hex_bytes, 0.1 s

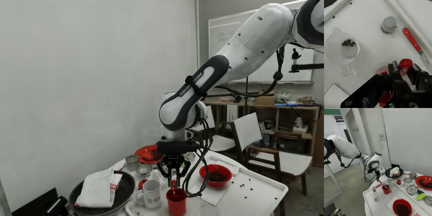R 16 437 570, -4 97 -26, -100 -3 1, 16. Camera 628, -2 24 97, 100 7 0

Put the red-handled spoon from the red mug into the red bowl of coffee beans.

7A373C7747FD779803FF5
